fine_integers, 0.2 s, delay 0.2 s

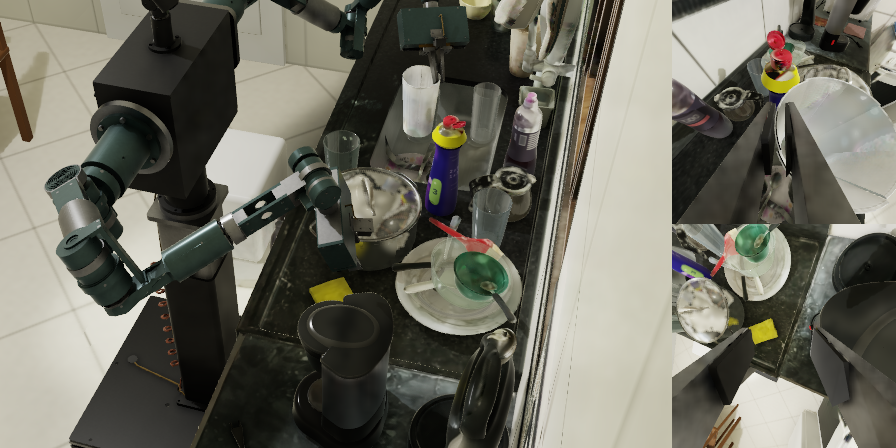R 530 -331 325, 20 30 -93, 33 -92 -22, 46. L 559 293 278, 31 -71 -64, -89 -44 6, 7. Base. Head 0 52. Camera 820 -1442 1510, -20 69 -70, 96 28 0
53008,-33071,32478,-28169,-4404,-3586,4608,55886,29287,27830,21165,-12712,9414,658,0,0,0,2,9078

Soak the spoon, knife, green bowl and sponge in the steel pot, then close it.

53541,-30742,32093,-28185,-5105,-3586,4470,57118,30820,26526,21655,-12142,9635,103,0,0,6,-1,9061
